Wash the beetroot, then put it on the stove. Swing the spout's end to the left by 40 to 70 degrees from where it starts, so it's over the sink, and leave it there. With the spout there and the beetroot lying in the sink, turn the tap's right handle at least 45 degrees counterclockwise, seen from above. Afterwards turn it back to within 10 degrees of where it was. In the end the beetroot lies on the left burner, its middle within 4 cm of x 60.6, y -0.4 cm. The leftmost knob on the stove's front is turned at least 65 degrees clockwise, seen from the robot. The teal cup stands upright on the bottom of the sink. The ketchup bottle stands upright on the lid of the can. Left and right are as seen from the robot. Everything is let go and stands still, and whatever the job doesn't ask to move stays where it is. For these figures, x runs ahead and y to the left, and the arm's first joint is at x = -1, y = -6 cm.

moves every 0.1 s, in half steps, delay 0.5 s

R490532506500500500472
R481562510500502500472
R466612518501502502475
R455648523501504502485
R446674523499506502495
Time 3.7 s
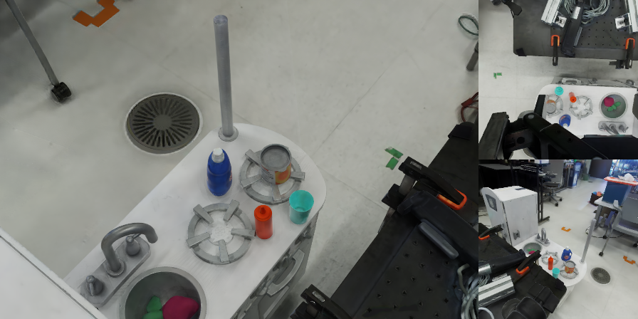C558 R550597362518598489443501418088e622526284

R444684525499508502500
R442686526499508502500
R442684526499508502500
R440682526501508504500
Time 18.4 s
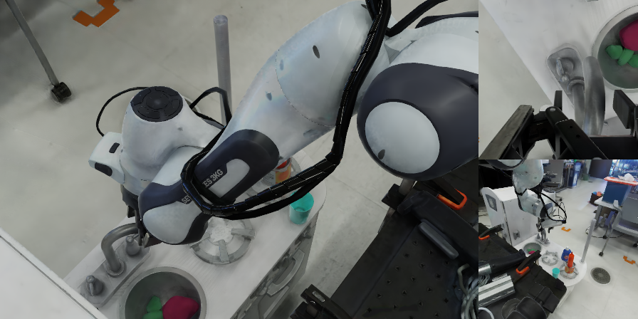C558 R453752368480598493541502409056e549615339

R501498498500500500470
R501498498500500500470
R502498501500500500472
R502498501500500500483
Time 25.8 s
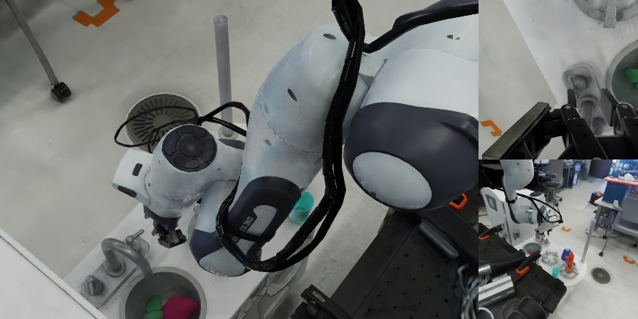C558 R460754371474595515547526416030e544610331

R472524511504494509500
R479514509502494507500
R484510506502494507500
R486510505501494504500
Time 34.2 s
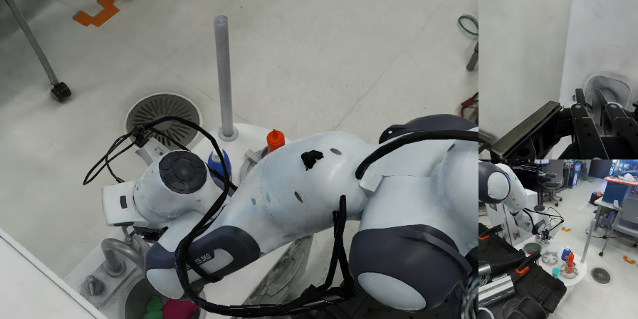C558 R446770377463591518578541453013e548643322

R506460483492482506500
R496462468489474512527
R486462457488470513527
R478474457491474512525
R472484456495478511515
R475484471500484508506
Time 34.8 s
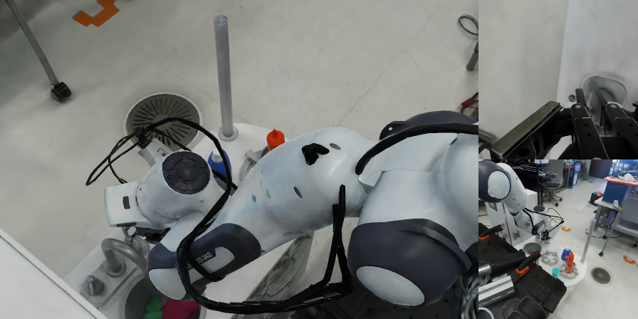C558 R447770376463591516579541453013e548642323

R479484486503490505500
R483482502505494503500
R485478511505496503500
R484478512505496503500
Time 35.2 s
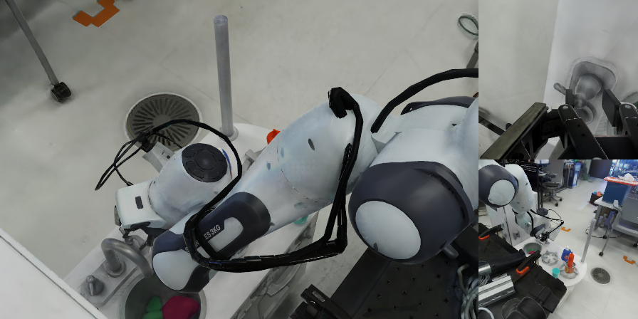C558 R448771370457590505581541459038e550639330

R484478512505496503500
R484478512505496503500
R487480509
R492486506
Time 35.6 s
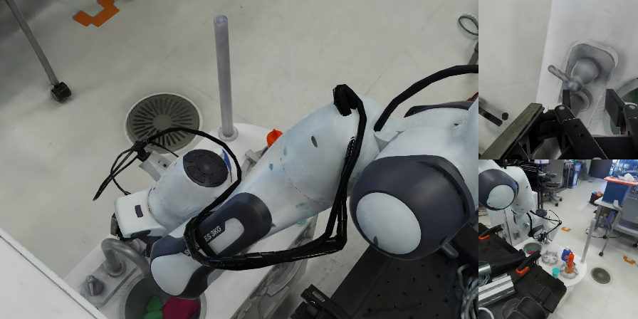C558 R447772366456590502582541461041e551640330

R496492501
R501496498
hold
R503500497
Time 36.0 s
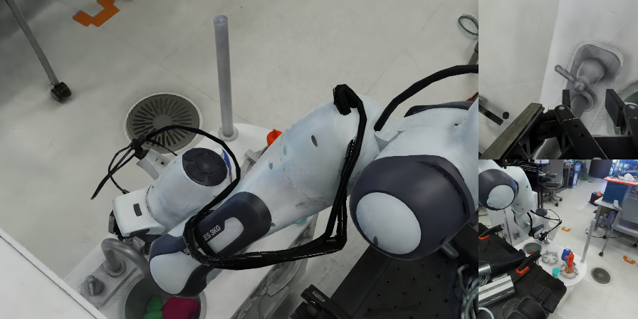C558 R446770367455589503583543464041e551640330

R503500497
R503500497
R503500497
hold
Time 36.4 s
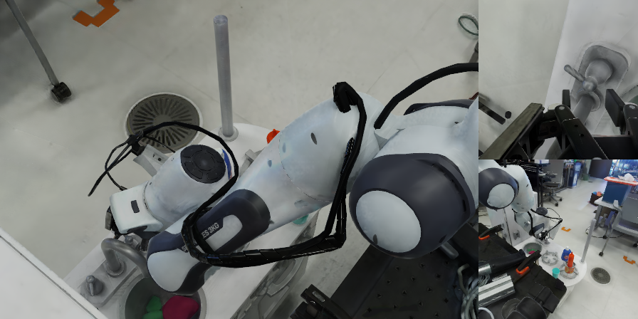C558 R445769368454589503582544464041e550639330

hold
hold
hold
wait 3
R501508502
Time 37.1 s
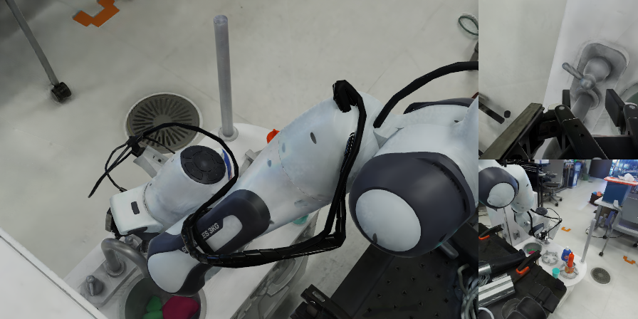C558 R445769367454589503583544464041e550639330

R501516502
R501522502498502499500
R503530503
R499528502
R491520496
R487512503502502499500
R492510514503506495500
R499510520502510494500
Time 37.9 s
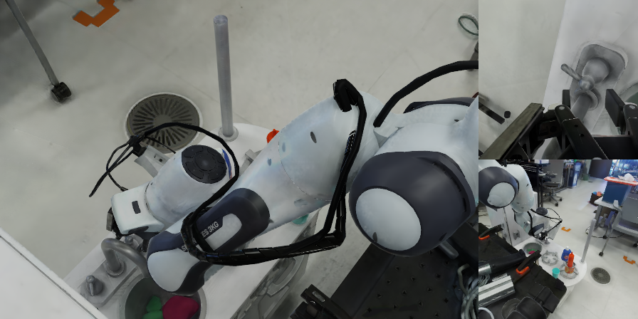C558 R446769368454589503582543463041e550639330

R499508518500516494500
R496508509497520495500
R492508500495522497500
R487506493495524497500
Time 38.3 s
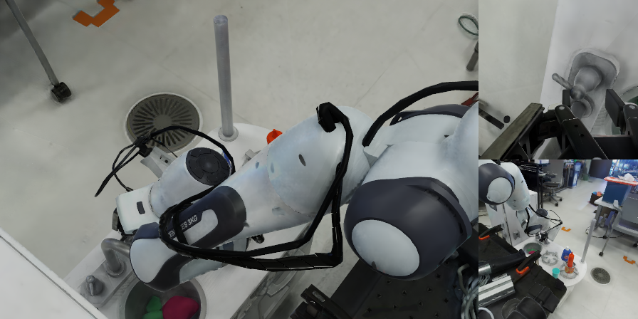C558 R448771369456590505582542462041e548639326

R486506490492524498500
R487506488492524498500
R487506486492524500500
R489506487492524500500
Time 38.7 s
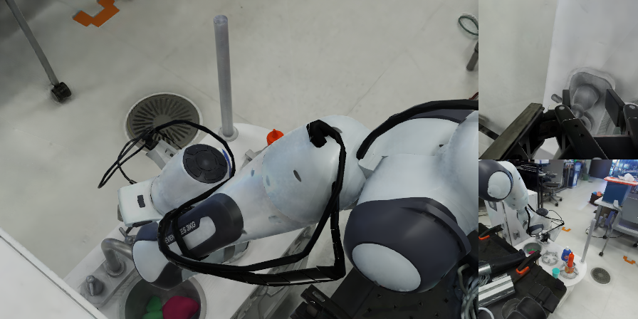C558 R450772374460591510581540456041e547639324

R489506485492524500500
R490508481492522500500
R493510480492522500500
R496510476492522500500
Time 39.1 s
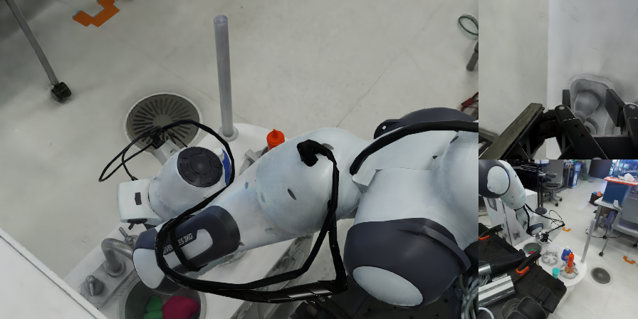C558 R451772376463592513575538446041e545639321

R498512475492524500500
R499510473492522500500
R497510470492520500500e495498488
R498508468492516500500e494494492
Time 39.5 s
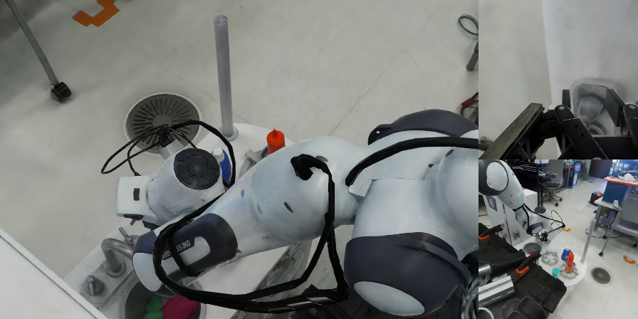C558 R452771377464592516568537437041e545639320

R499504471492514500500
R494500474493510502500
R490496475495504503500
R486496474
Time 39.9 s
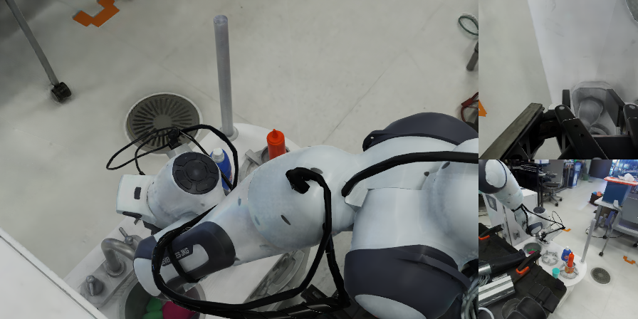C558 R453772377466593518560536428041e544639318

R484498473
R484498473496500501508
R484498475496500501508
R487500478496500501506
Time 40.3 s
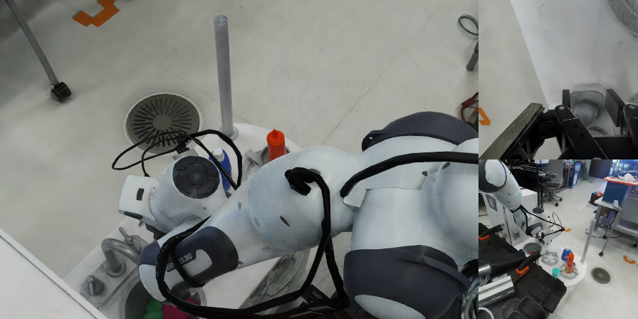C558 R455773376468593518555534424041e544639318

R492500483
R496502491
hold
hold
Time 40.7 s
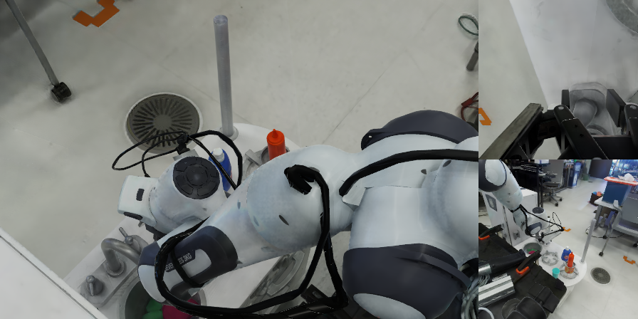C558 R455773375468593518554533423045e543638318

hold
hold
hold
hold
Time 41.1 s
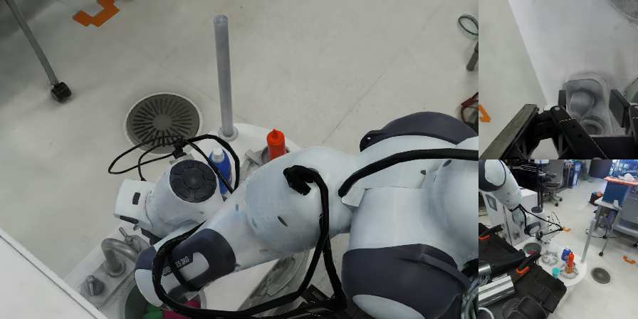C558 R453773373467593516554533423048e543638317

hold
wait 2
R499498504
R499498504
hold
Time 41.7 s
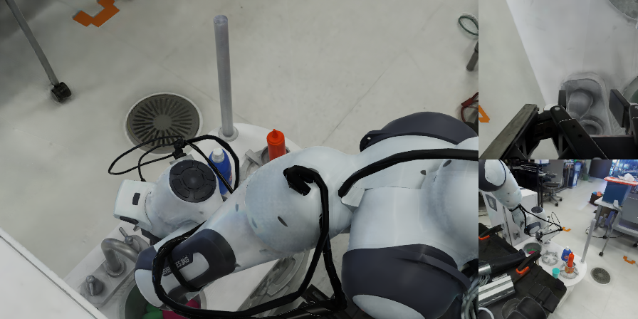C558 R453773372467593516554532422048e543638317

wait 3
R498486499
R496470499
R495468497502488501500
R496472493504478501500
R495482486504468501500
R496492484506464502500
R495496486505460503500
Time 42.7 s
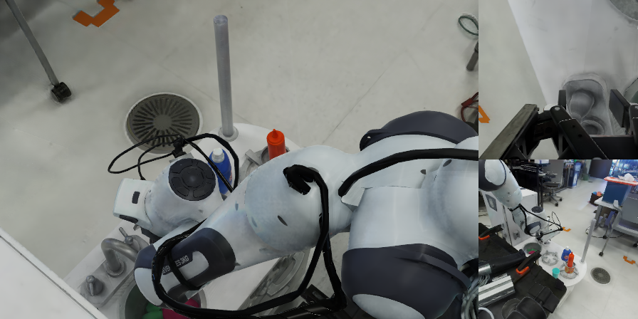C558 R453772373468593516554532423048e543637318

R493498486507458504500
R491496487507458506500
R488496489507458506500
R487496488507458506500
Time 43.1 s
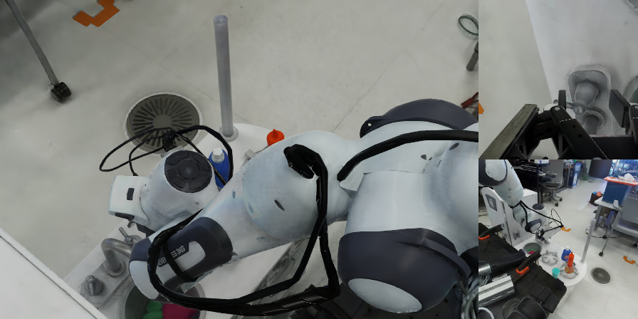C558 R451769373467593514562533429048e542634319

R485498488507458506500
R484506483507462506500
R482512481505464505500
R485514486503476505500
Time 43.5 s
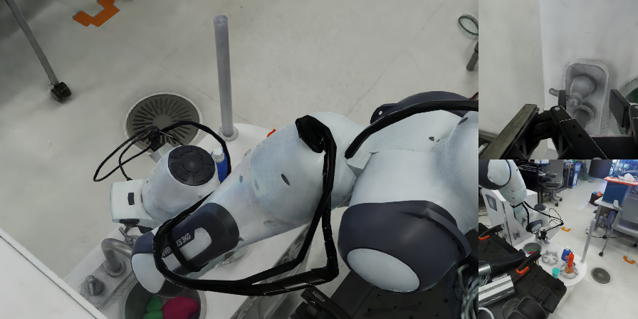C558 R450769371464593509575534444048e544633323

R487514493503486505500
R492512500503492505500
R491510502500496506500
R491510502500496506500
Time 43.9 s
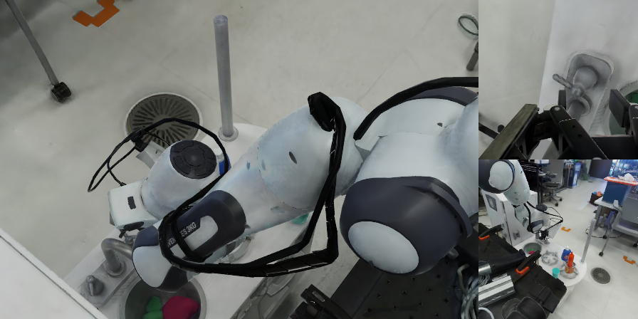C558 R449768369462593505585536461048e545633326

R491508502500498506500
R495508505
R497506503
R497502503
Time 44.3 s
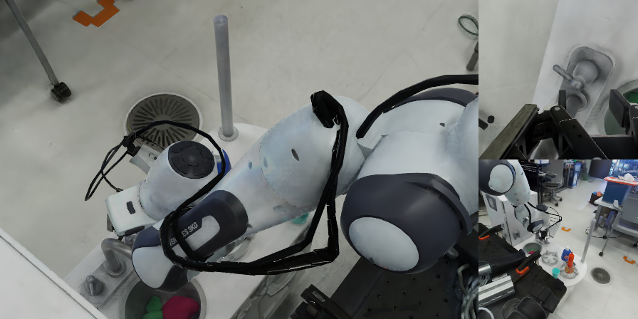C558 R448769367462593503587537468048e546634327

hold
hold
hold
hold
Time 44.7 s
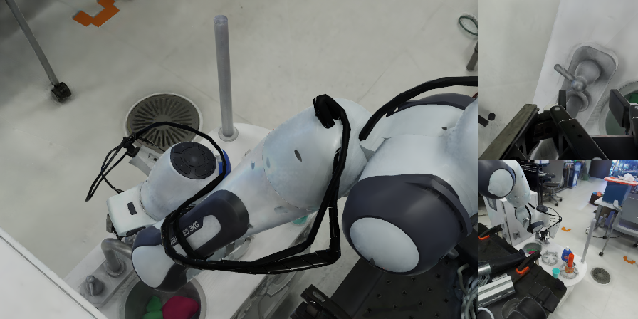C558 R447770367461592502587538469048e547636327

hold
hold
R500508500500502500500
R499518498498506499500
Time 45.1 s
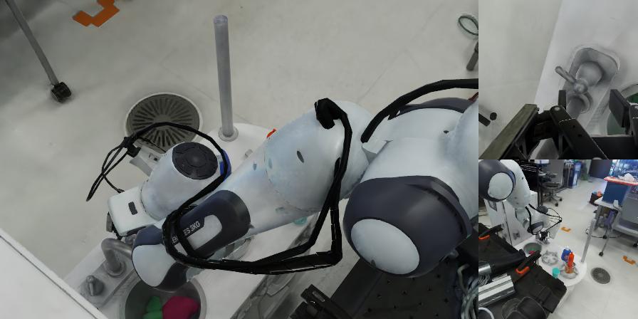C558 R447770368460592502587539469048e547637326

R501524498498506499500
R501528498498506499500
R499522498
R497514497
R494506498
R494504500
R496502501
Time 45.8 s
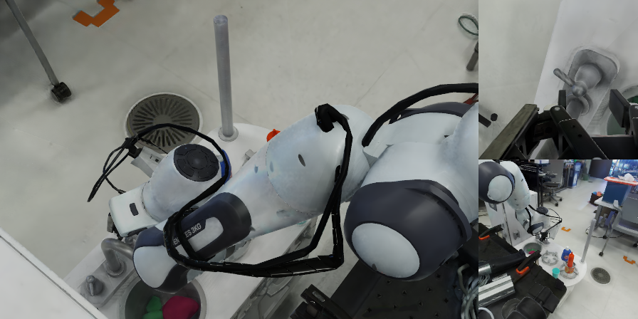C558 R447772368459591503586539468048e548639326

R498504499
R500504500
R500504500
R500504500
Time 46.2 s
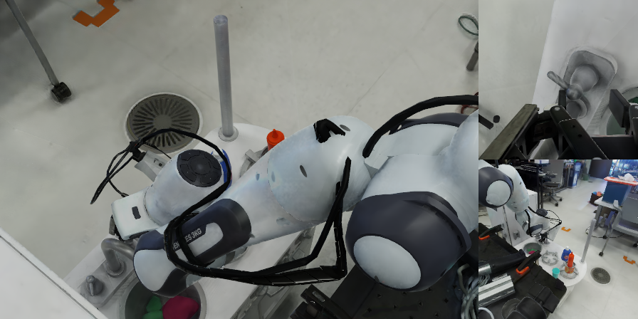C558 R447773368459591503585540466048e548642324

hold
hold
hold
hold
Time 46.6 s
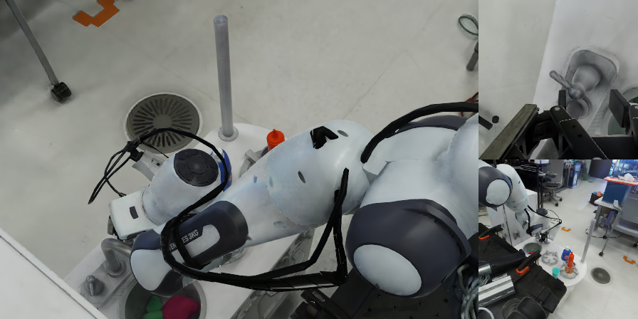C558 R447773368459591503586539466048e548642323

hold
hold
R499498502
R501498502498504499500
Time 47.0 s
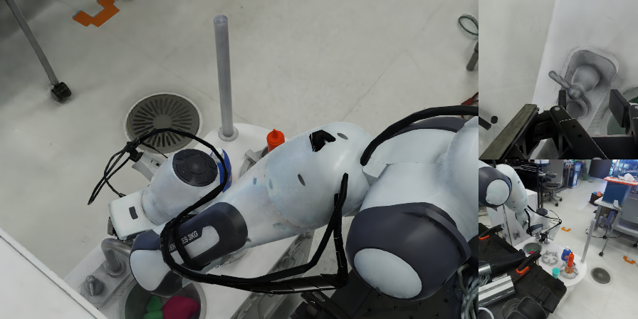C558 R447774367460592503586539466048e548642323

R501500502498506499500
R503500503498508499500
R501500502496508499500
R501498502496508499500
R501498502498508499500
R501498502498508499500
R501498502498508499500
R501498502498508499500
R501498502498508499500
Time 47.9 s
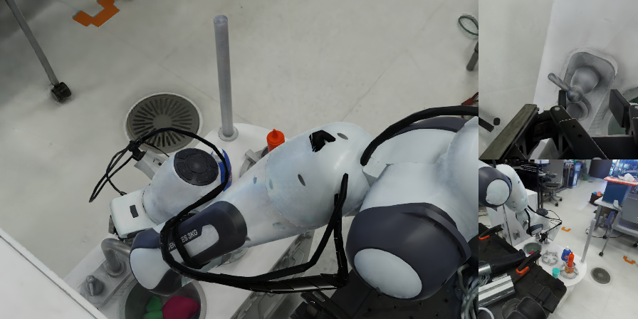C558 R447774368460592503585538463048e548642323

R501498502498508499500
R501498502498508499500
R501498502498508499500
R501498502499506498500
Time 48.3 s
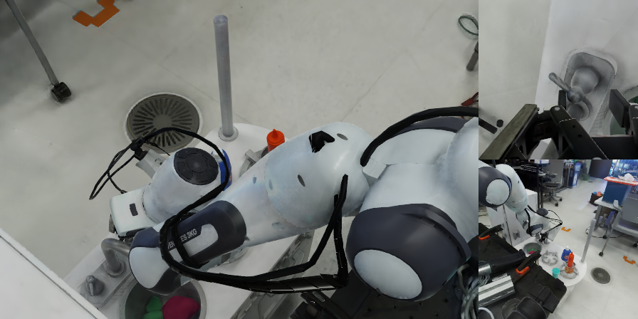C558 R447774368460592503584538460048e548643323

R501498502499506498500
R502498501498506499500
R500498500498506499500
R500498500498506499500
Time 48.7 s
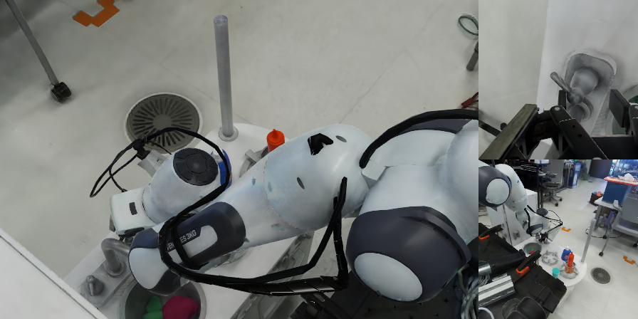C558 R447774368460592503582537457048e548643323

R502498501498506499500
R502498501499506498500
R502498501499508498500
R502498501499508498500
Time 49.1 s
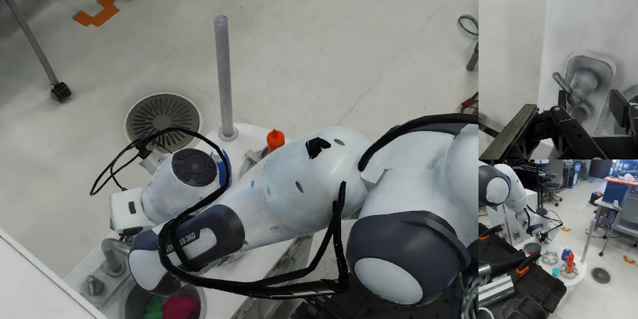C558 R447774369461592504581537454048e547643322

R500498500499506498500
R500498500499506498500
R500498500498506499500
R500498500498506499500
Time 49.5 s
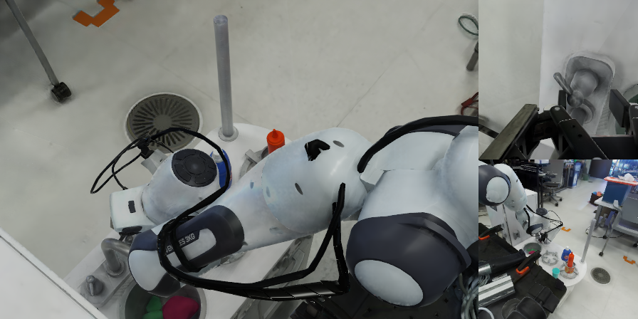C558 R447774369461592505579536451048e547643322

R502498501498506499500
R502498501499506498500
R502498501499506498500
hold
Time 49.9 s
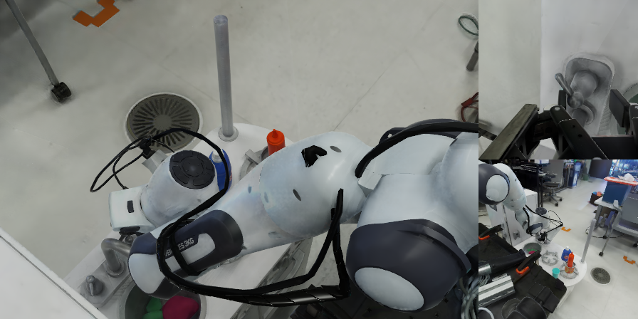C558 R447774369462592506578536448048e547643321

hold
hold
hold
hold
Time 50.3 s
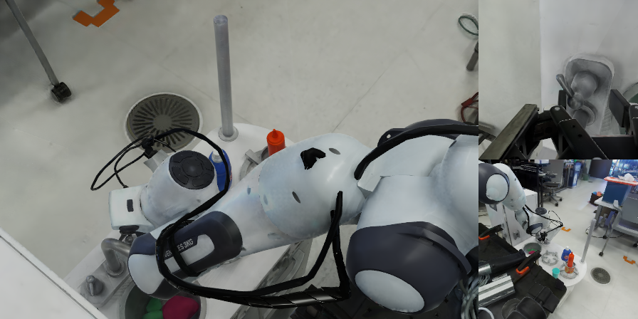C558 R448774369462592507576535445048e547643321

hold
hold
hold
hold
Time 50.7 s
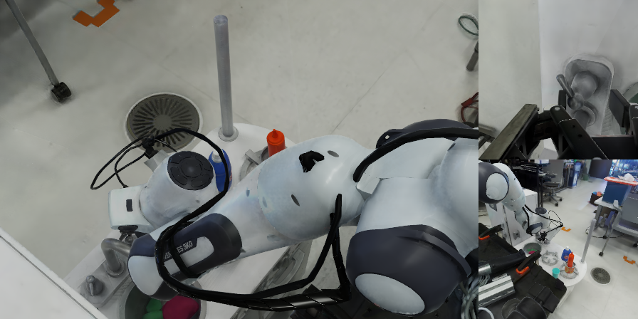C558 R448774370463593507576535444048e547642320

R505502503500504500500
R508502508502510499500
R510502511502512499500
R512502511504514499500
R512502509502514499500
R512502509502516499500
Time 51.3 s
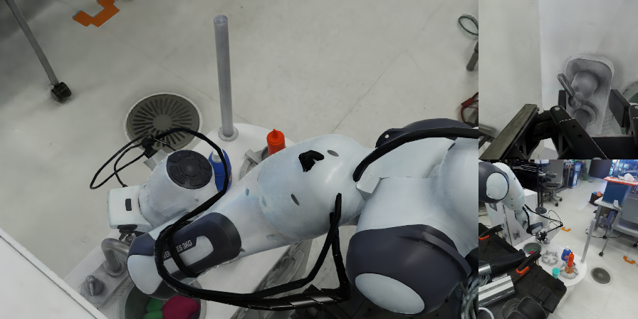C558 R447773369463593507575534444048e546642320

R512502509502516501500
R510502509502516501500
R511502507502516501500
R511502505502516501500
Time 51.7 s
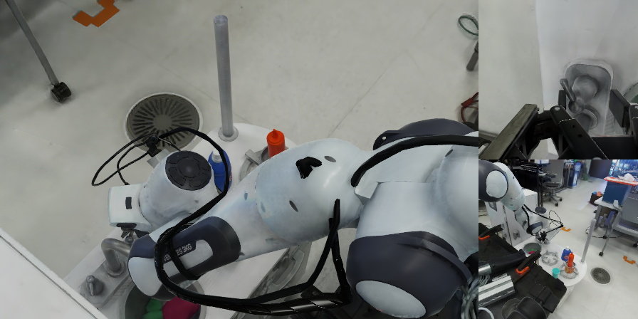C558 R448774371464593509572534440048e546642320

R510500501502516501500
R510500501502514501500
R511500499502514501500
R511500499502514501500
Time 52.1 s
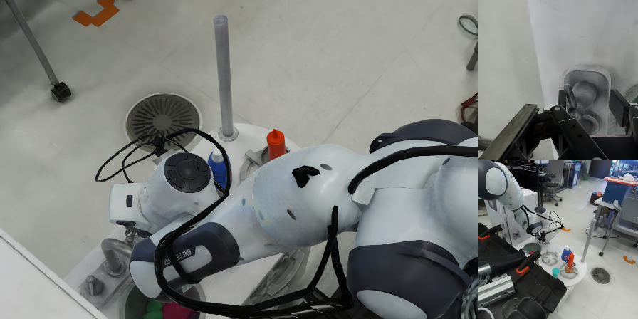C558 R450774372466593511568533434048e546642319

R511500499501512502500
R509498496501510502500e495484503
R509498496501510502500
R510498494499510502500
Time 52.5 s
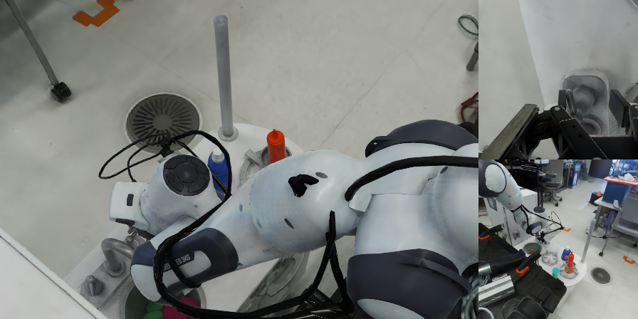C558 R451774372468594513563531429048e545642318

R506500493499506502500
R502500492
R500500492
R500500492
